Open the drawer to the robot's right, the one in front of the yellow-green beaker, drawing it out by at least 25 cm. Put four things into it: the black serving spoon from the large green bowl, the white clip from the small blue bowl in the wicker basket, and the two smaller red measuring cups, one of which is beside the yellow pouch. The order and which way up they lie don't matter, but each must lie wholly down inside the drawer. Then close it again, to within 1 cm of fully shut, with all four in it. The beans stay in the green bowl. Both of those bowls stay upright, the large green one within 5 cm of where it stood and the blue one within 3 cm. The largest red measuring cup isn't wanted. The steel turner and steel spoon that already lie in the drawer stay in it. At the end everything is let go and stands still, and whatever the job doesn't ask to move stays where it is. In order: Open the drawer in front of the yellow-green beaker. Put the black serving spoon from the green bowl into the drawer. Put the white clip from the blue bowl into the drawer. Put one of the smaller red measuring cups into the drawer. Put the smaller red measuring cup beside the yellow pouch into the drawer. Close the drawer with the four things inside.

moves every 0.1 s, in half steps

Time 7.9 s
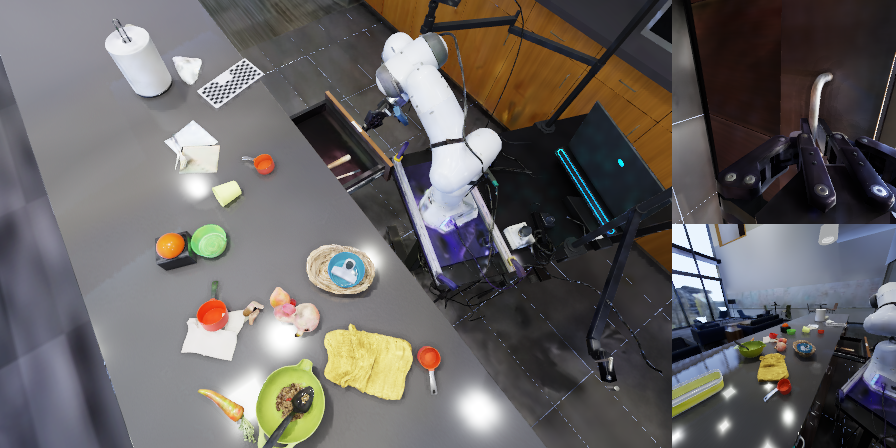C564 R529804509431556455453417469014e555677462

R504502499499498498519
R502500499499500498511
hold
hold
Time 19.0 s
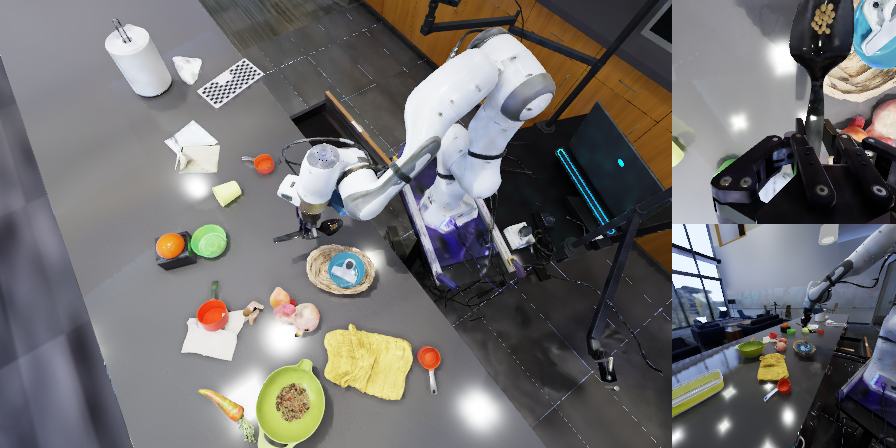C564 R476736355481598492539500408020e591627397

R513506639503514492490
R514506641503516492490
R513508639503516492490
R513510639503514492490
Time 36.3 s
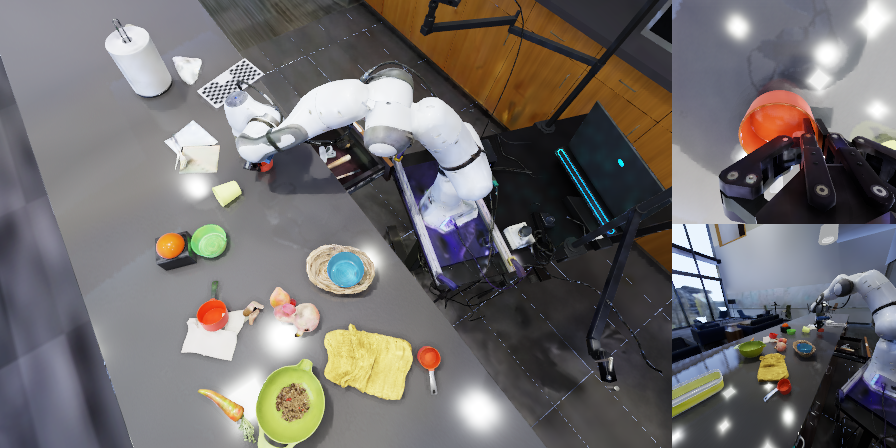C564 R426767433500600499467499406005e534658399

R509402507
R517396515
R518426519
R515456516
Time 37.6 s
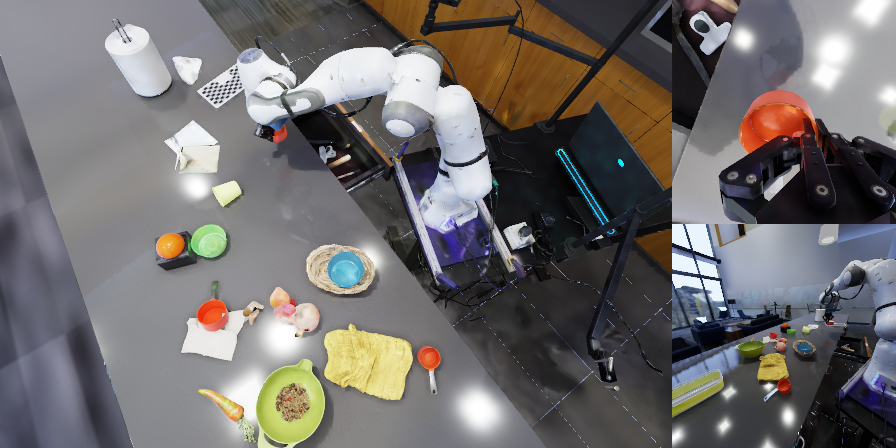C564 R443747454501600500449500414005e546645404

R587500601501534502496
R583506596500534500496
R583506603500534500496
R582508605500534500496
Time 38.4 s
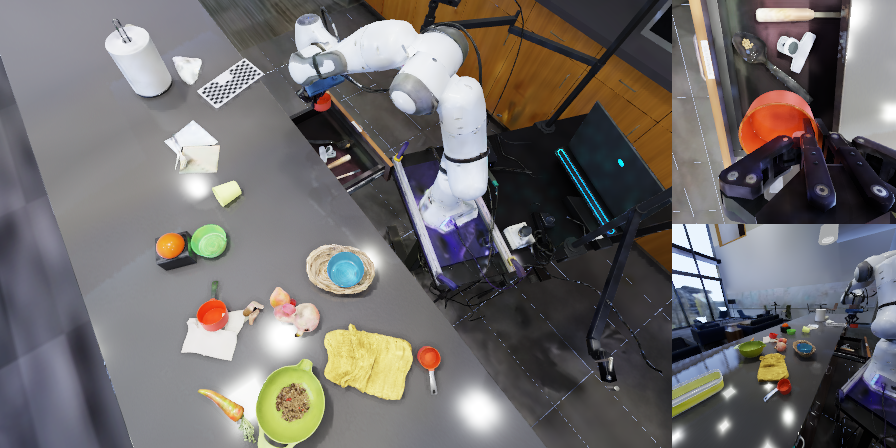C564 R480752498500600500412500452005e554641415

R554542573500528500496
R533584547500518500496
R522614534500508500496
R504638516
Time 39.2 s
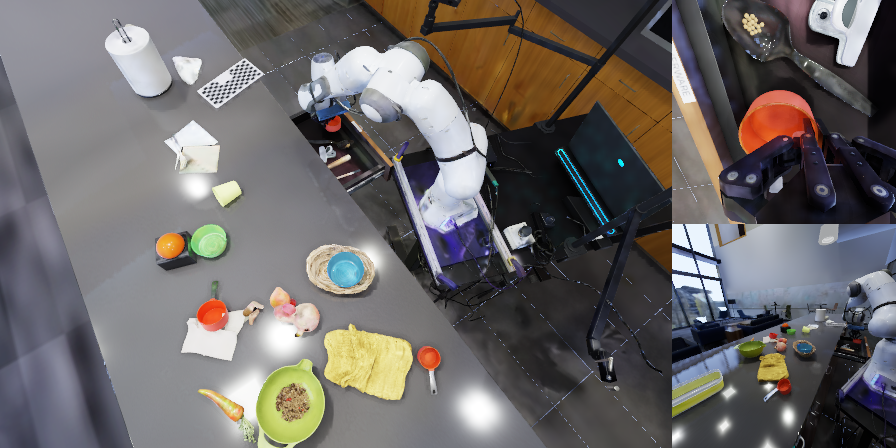C564 R488795507501600500407501462005e537660425

R493564505
R494540502
R496526501
R496508501501500502518
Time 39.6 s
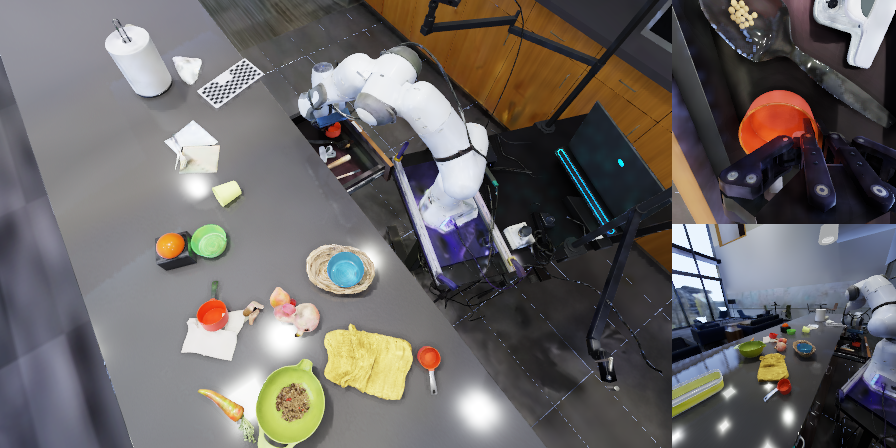C564 R487803507501600500407501462005e534665428

R496500501501500502518
R498500501501500502517
R500500500498500501508
hold
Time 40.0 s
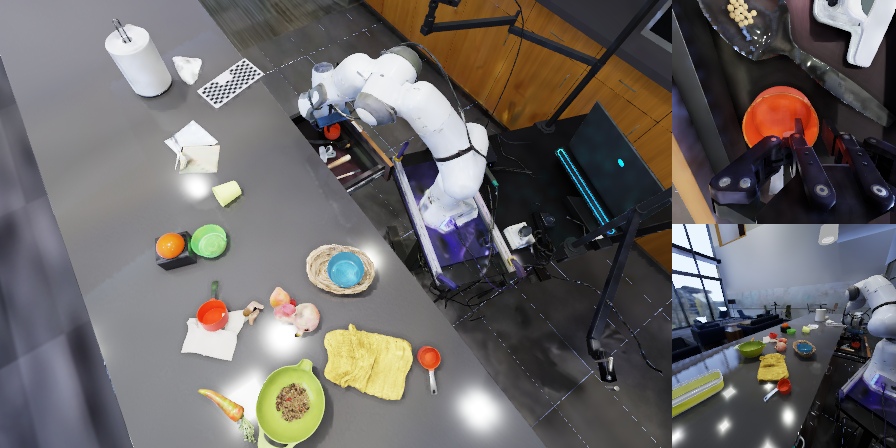C564 R487803507500600500407500462022e535665428

hold
hold
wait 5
R500478500
R501454502
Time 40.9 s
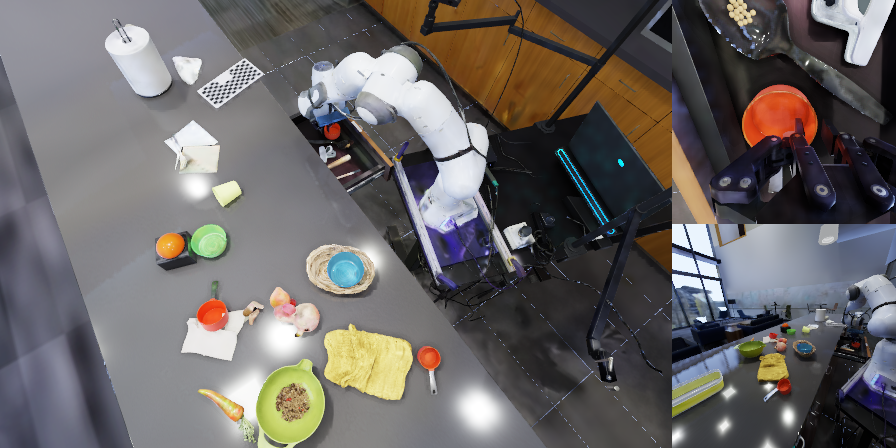C564 R487801508500600500407500462022e536663428

R504406500500498500500
R508380499501496497500
R511366483501480497514
R510368470501468497514
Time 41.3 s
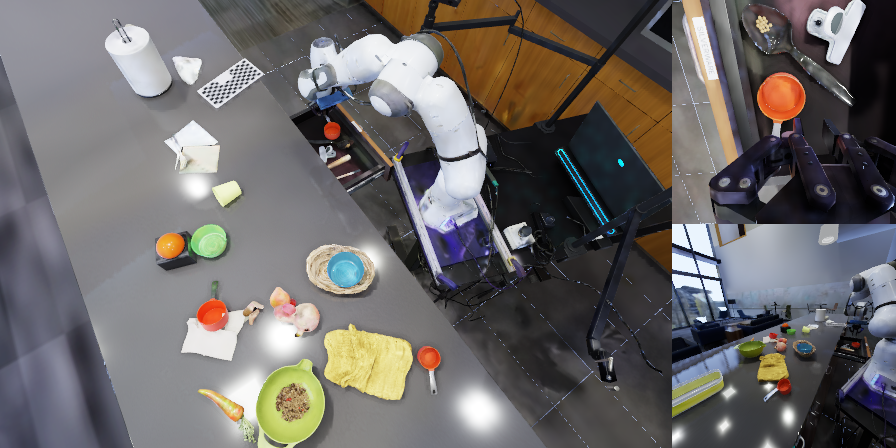C564 R487775506500600500412500452028e546650422

R514386437501462497512
R520398413501460497500
R521424384501462497500
R523440377501464497500
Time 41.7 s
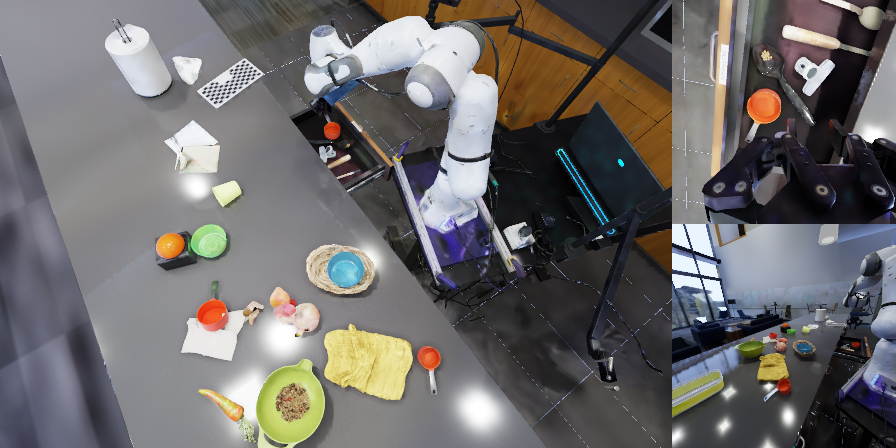C564 R489755486501600500431500428036e565635413

R525460372502466499500
R524470370504468499500
R526480368502468499500
R522484365502470499500
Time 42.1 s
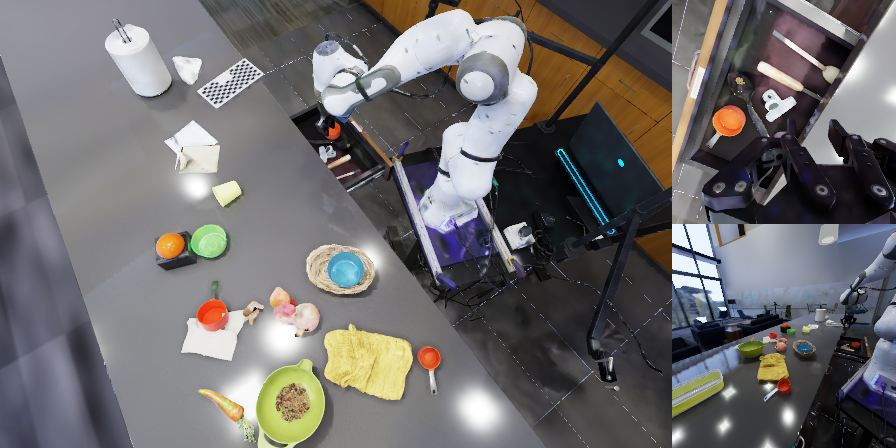C564 R494748458501600501452501412036e588628409

R526488368502470499500
R527486367503470501500
R530488368503470501500
R532488367502470499500
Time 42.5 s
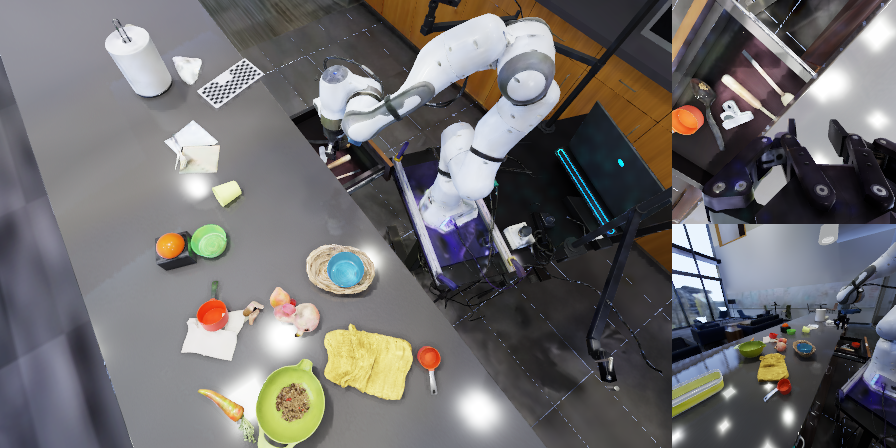C564 R499746429500600502474502403036e605628408

R534492368502470499500
R534492368502468499500
R540494371502468499500
R541494368500470500500
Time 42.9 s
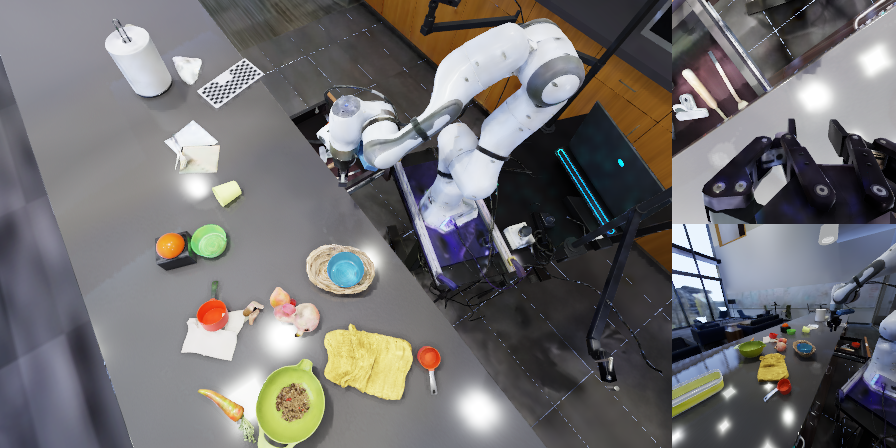C564 R506744400500600503500503400036e615629409

R543496369500470500500
R546498370500470500500
R549500372500470500500
R550500371500468500500
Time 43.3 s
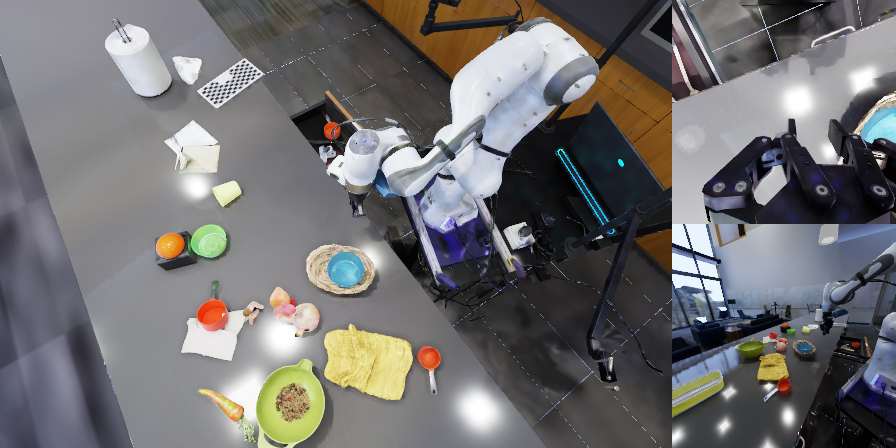C564 R516743372499600503524503403036e619631412

R553502372502468499500
R554502374502470499500
R554504376500470500500
R556506375500470500500
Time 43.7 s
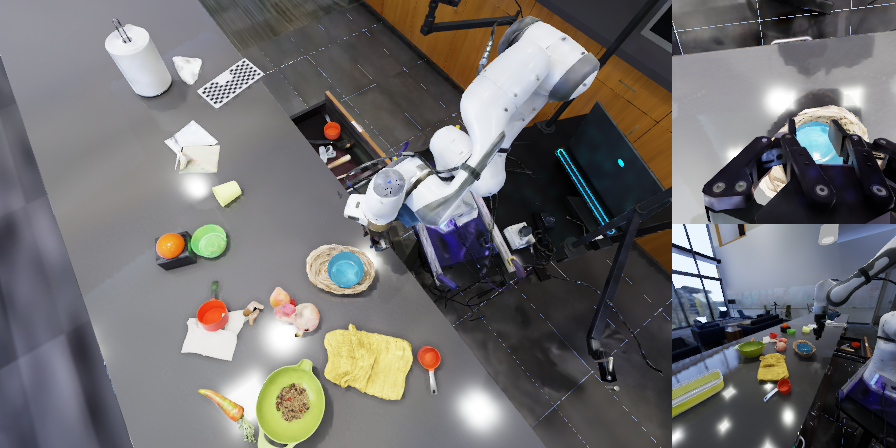C564 R528743345498600504548504412036e616630411

R561510375501470502500
R561510375503470501500
R562512379500470500500
R563512381500470500500
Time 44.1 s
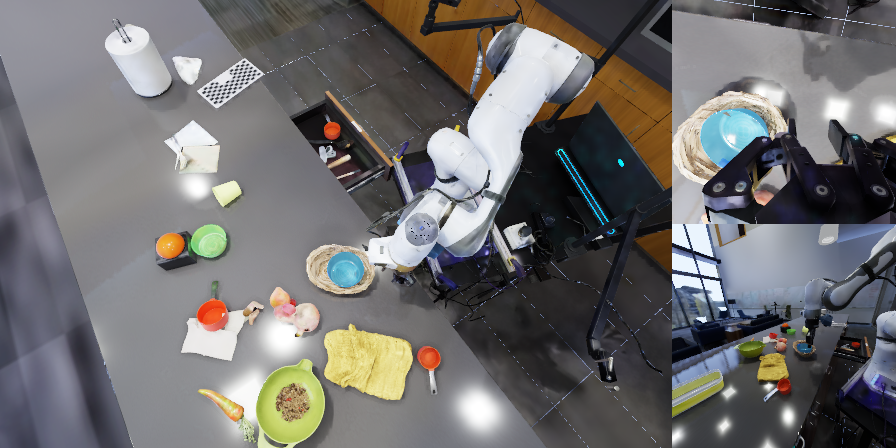C564 R542745319496600504568505427036e608628403

R566514382500468500500
R569514381502468499500
R570516382502470499500
R570518387501470502500
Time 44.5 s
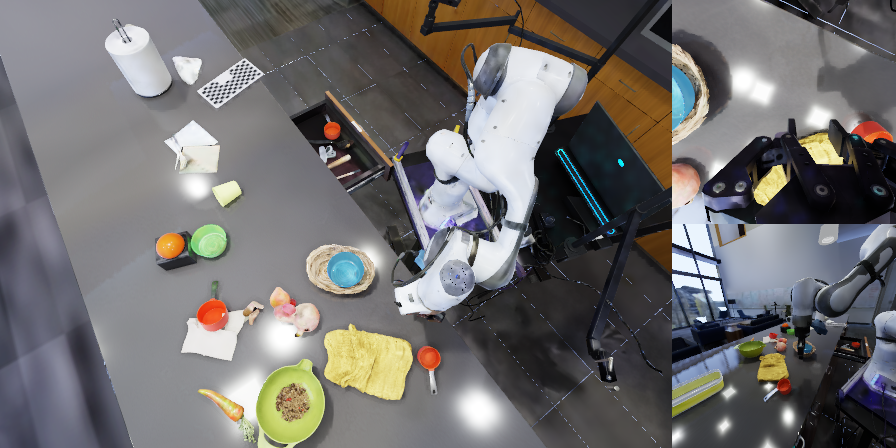C564 R558748294495600503584505446036e599628390

R574518387501470502500
R575518389501470502500
R567518397501474502500
R558518406501476502500
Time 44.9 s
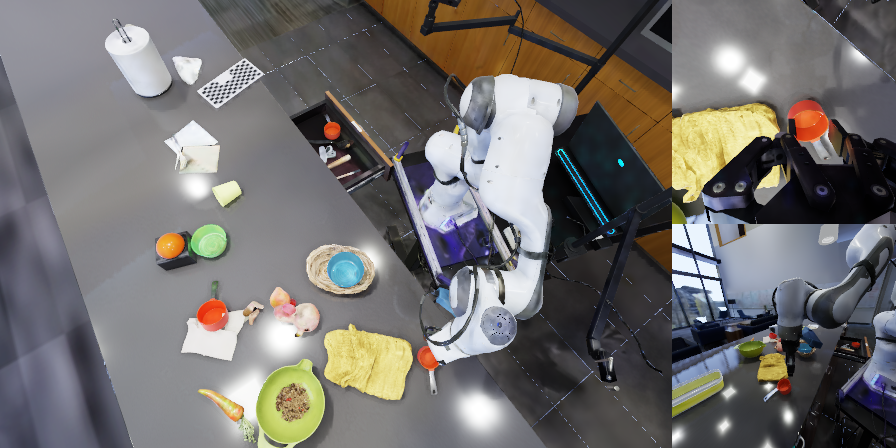C564 R573752271494600501594506466036e592631376

R538512438503484501500
R523506461503492501500
R506500487
R503500497
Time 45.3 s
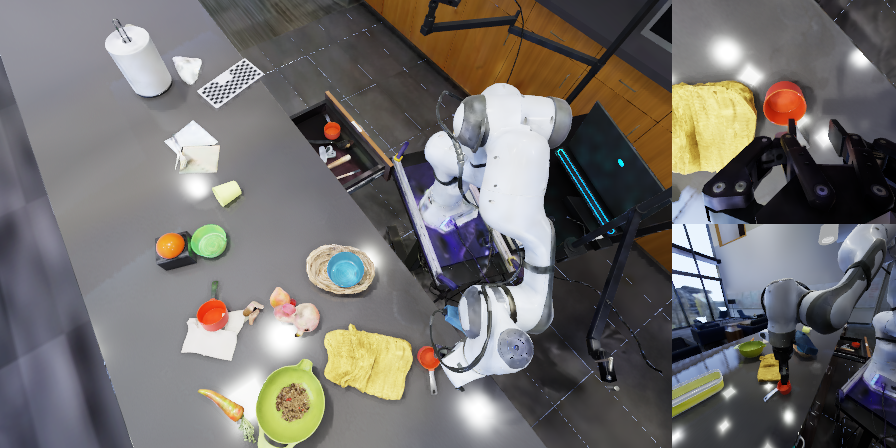C564 R578753263494600502596507472036e589633369

hold
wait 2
R498522501
R497540499
R497566497
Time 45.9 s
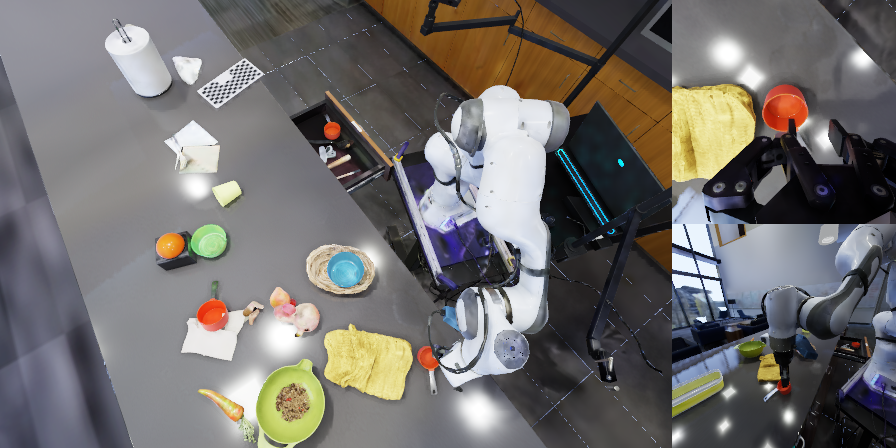C564 R578759264494600503596507472036e587635366

R494576496
R495568498
R497556497
R497532499
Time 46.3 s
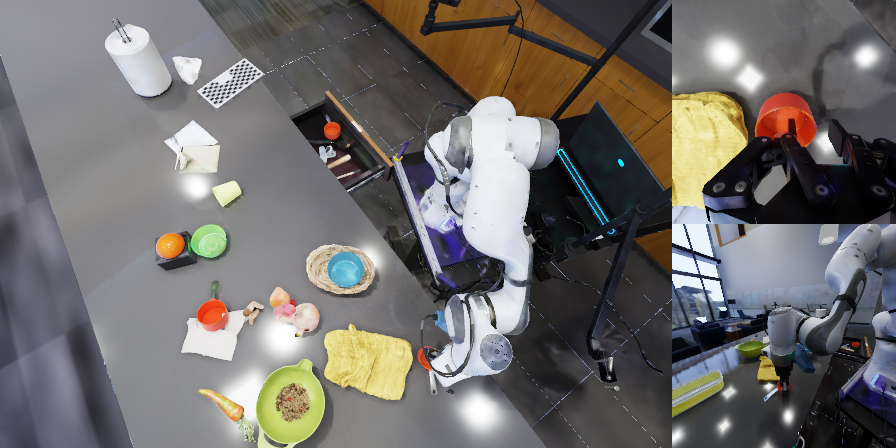C564 R577772264494600502596507472036e583639360

R499522498
R499508498498500501464
R499502498500500500464
R500500500500500500467
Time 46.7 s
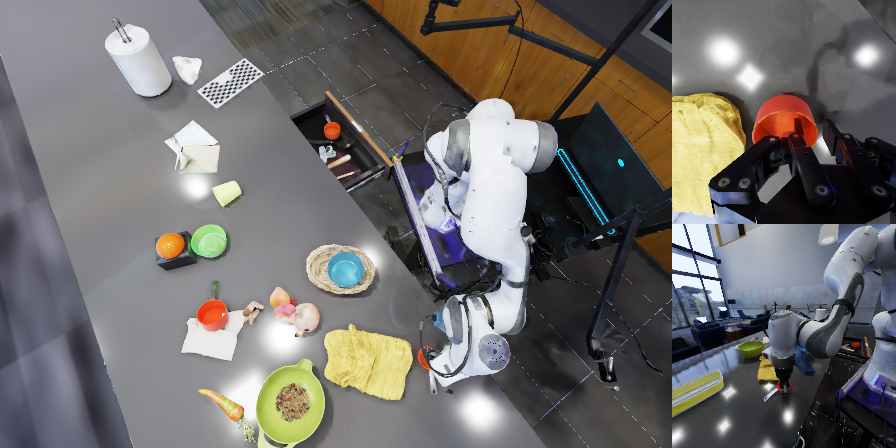C564 R577774264493600502596507472019e583639359

R500500500500500500476
R500490500500500500485
R500478500500500500494
R500448500500500500495
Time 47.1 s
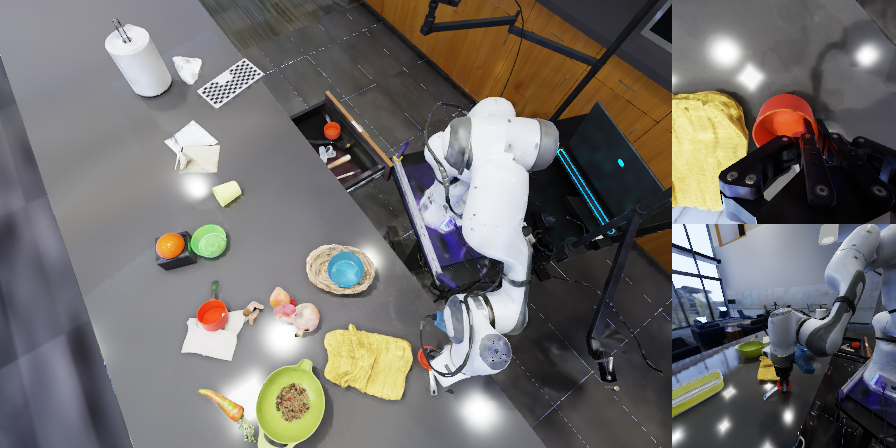C564 R576771264493600502596507472005e584638361

R502424499499500498495
R498402511
R495398521
R494424524
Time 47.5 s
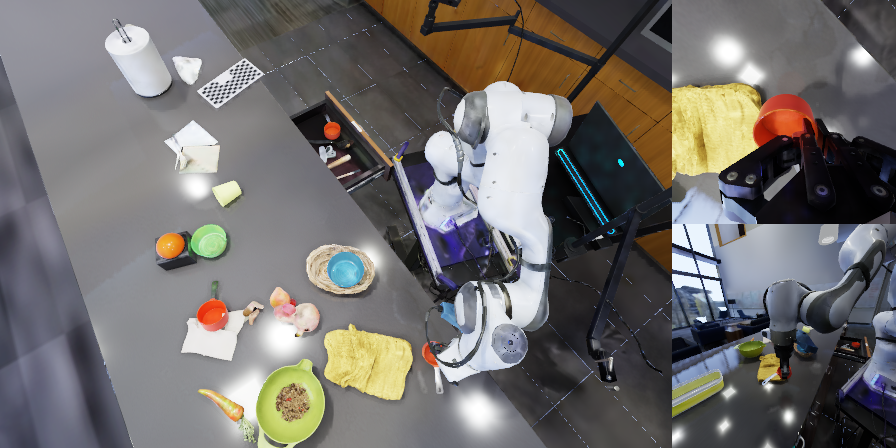C564 R575751266493600501596507471005e590632371

R496456523
R498492511
hold
hold
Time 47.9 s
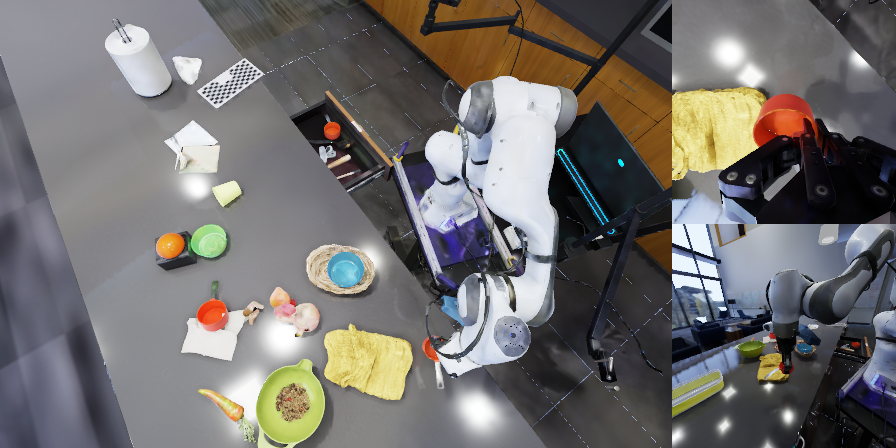C564 R575748268494600502596506472005e592631375

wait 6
R486498520500502500495
R472496539500504500495
R443490580501508502495
R429488605500512500495
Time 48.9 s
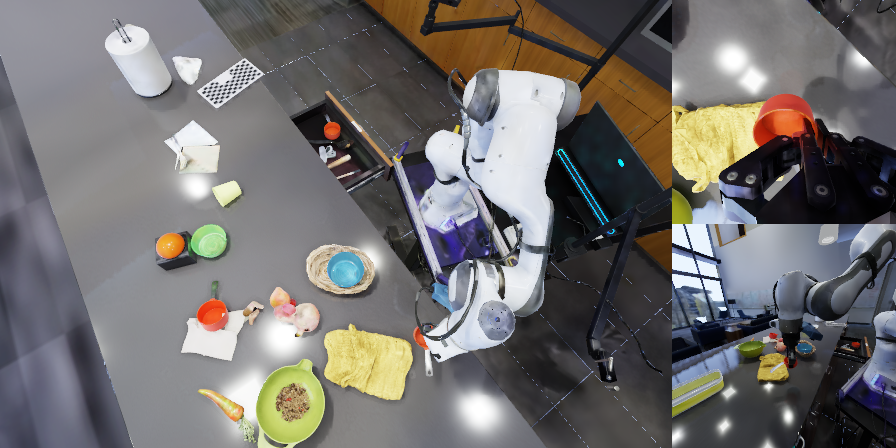C564 R567747279494600503594507467005e595629382

R421488621500512500495
R424490618498512501495
R427492616498512501495
R428492618498512501495
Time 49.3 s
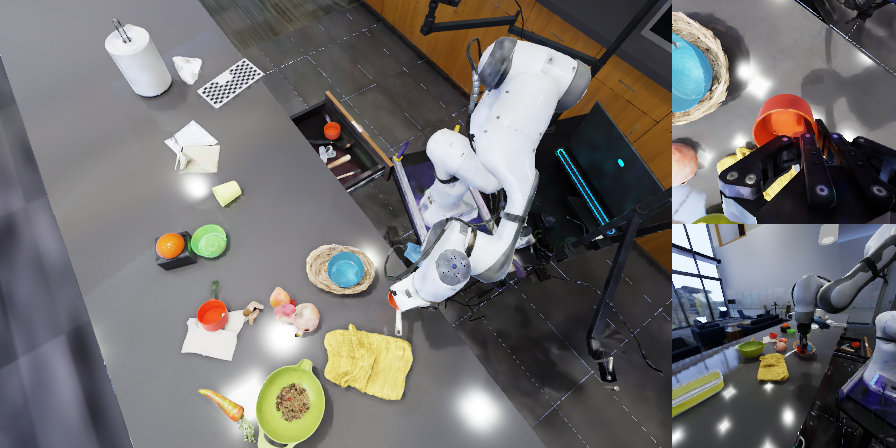C564 R550745304494600503590507458005e604627397

R431492619500512500495
R433492621500512500495
R434494622500512500495
R435494624500512500495
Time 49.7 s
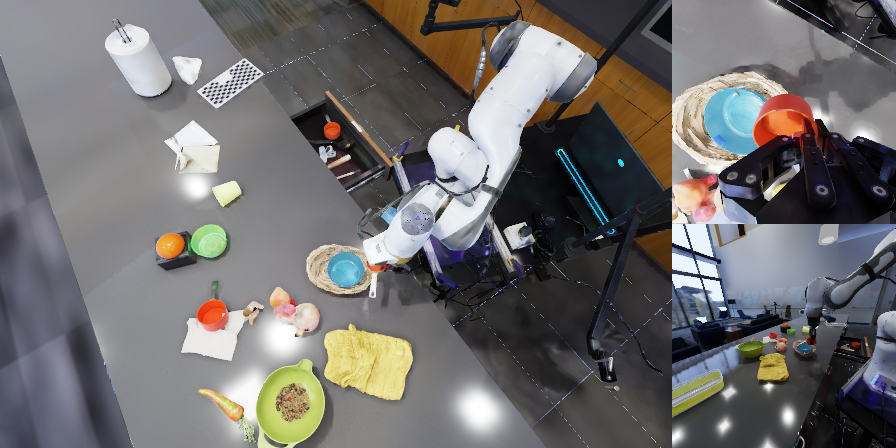C564 R535743330494600504586507449005e612629408

R439496625500512500495
R439496625500512500495
R443500628500512500495
R444500627500512500495
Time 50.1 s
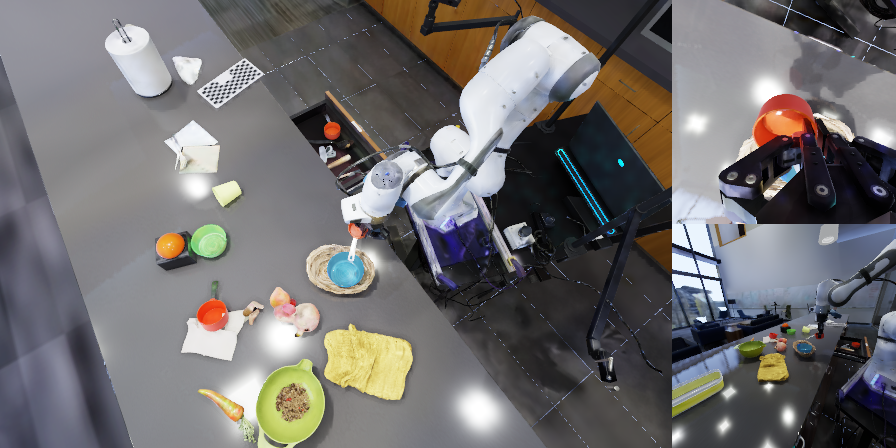C564 R521743357495600504580507440005e618630413

R447502628500512500495
R450502629500512500495
R452504630500512500495
R451504628501512502495
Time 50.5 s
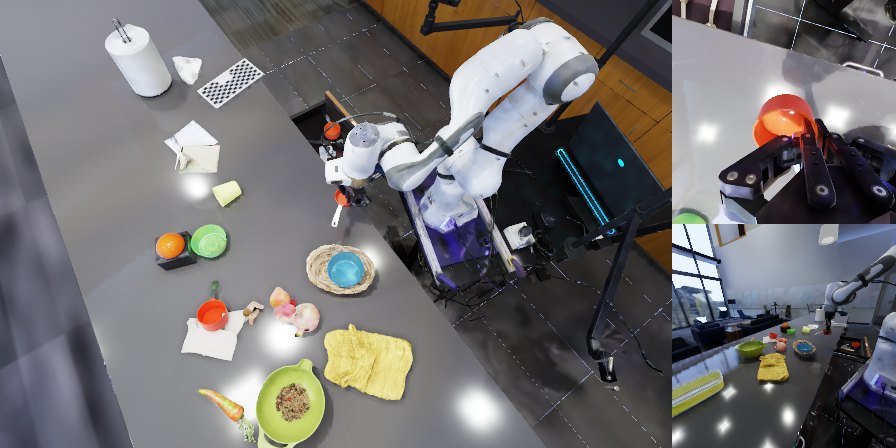C564 R511743385495600504573507432005e620631412

R451506628500512500495
R454508630500512500495
R457510631500512500495
R458510630500512500495
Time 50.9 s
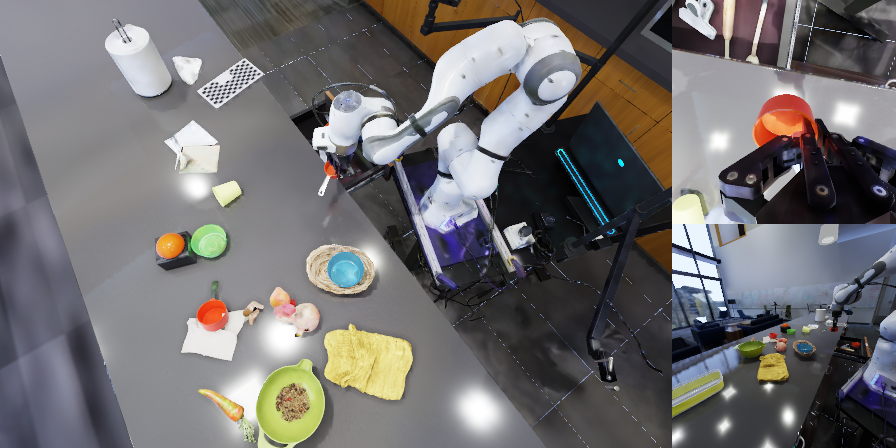C564 R501744413495600505566507425005e613629411

R461510631500512500495
R462510633500512500495
R466514632500512500495
R467514631499512498495
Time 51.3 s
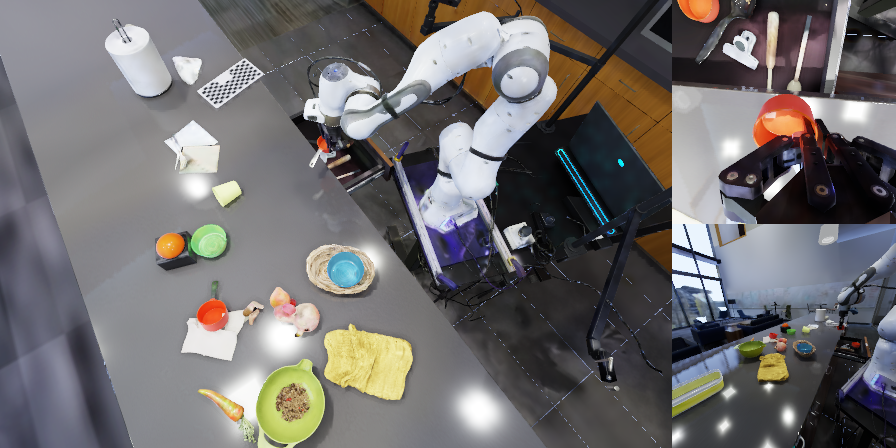C564 R494747442496600505558507419005e599628410

R468516633499512498495
R471514634500512500495
R473516633500512500495
R474516632500512500495
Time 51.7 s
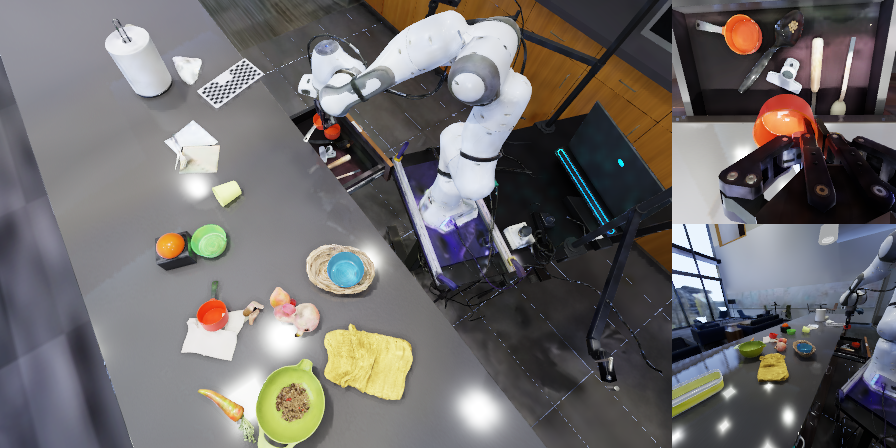C564 R488750471497600506550507414005e579630410

R473518633498512501495
R473522633497512499495
R471532629497514499495
R470542626500514500495
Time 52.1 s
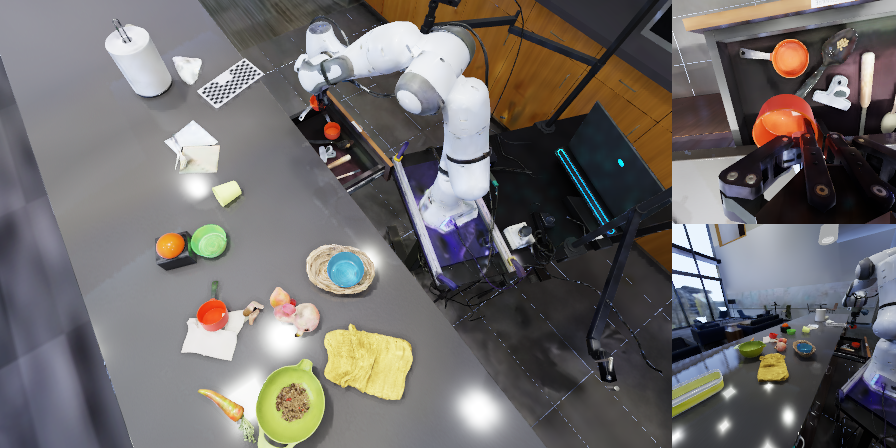C564 R483756500498600506540507409005e555641413

R470570604500510500495
R472588588498506501495
R474612544
R479624512
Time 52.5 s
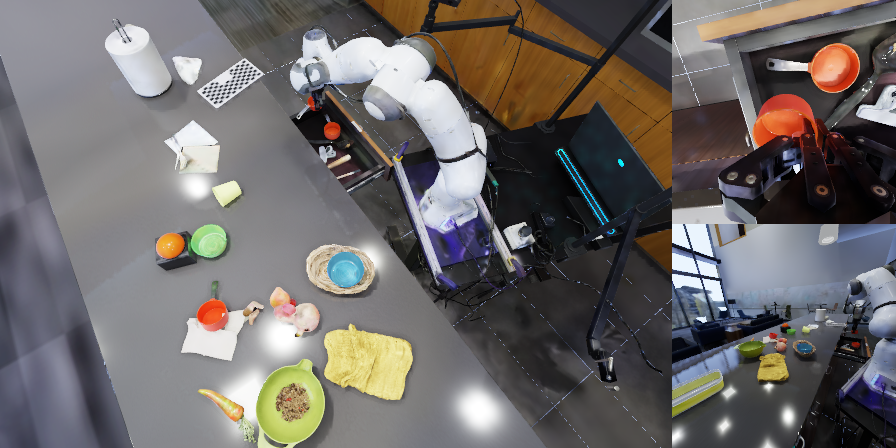C564 R479778515498600506537506407005e539657424

R486618492
R490606497
R495578504
R495562504
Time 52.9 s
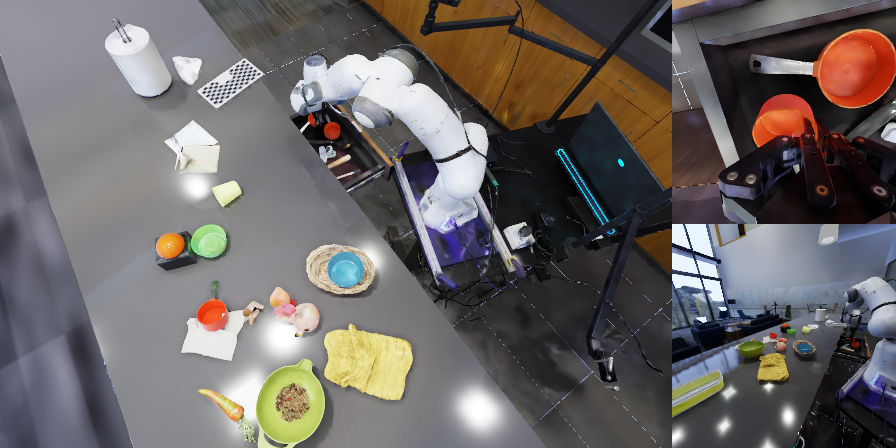C564 R478799514498600506537506407005e533668428

R494536502
R496522501
R499504503500500500517
R498498501500500500517
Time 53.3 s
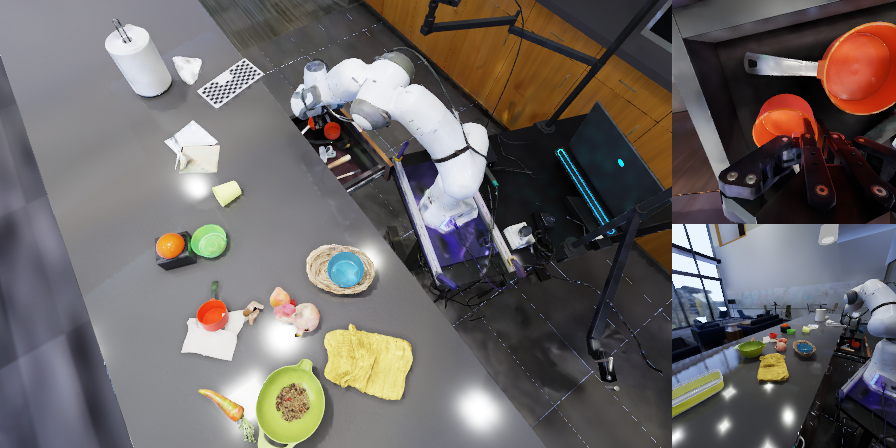C564 R478804514498600506537506407009e531671430

R498496501500500500516
R500498500500500500508
hold
hold
R500480500
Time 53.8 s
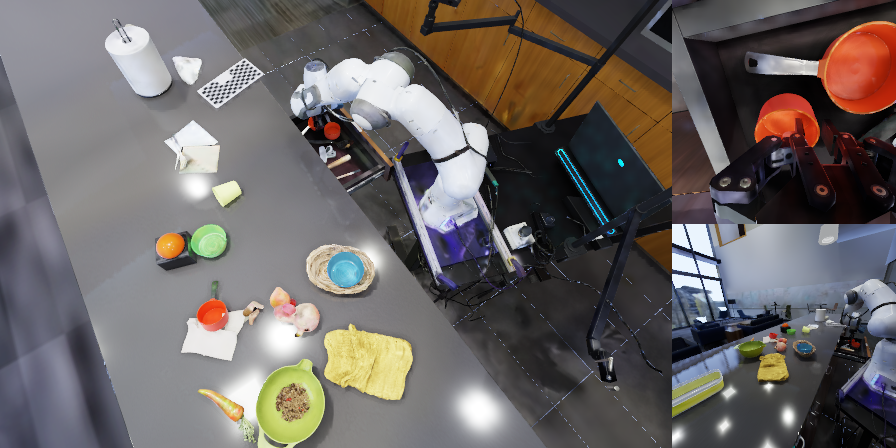C564 R477803514497600506537506407022e532670429

R503462501
R507422502497508497500
R513396499494514496500
R539400500483530494478
